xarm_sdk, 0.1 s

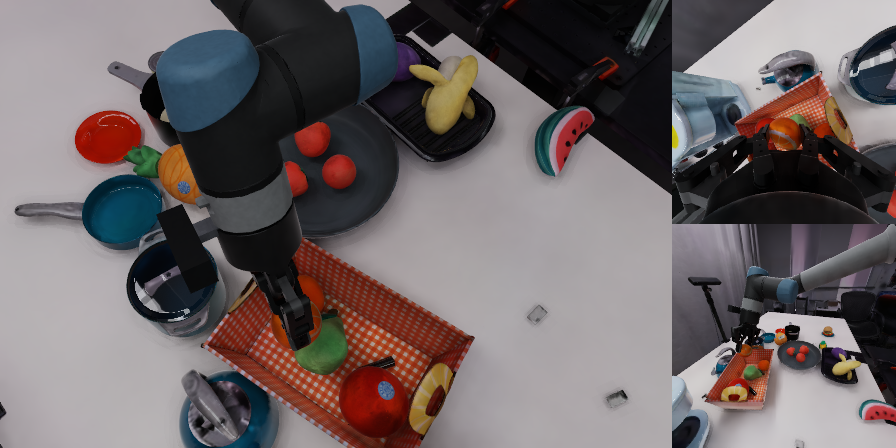R 803 143 163, 14 39 -91, -19 -89 -41, 44. Camera 884 314 753, -29 -34 -89, -75 66 0
arm.set_servo_cartesian([802.6, 143.1, 162.8, -155.8, -2.7, -13.4])
arm.set_gripper_position(440)

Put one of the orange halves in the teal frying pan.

arm.set_servo_cartesian([801.9, 78.4, 204.5, -160.7, -0.8, -21.9])
arm.set_gripper_position(42)
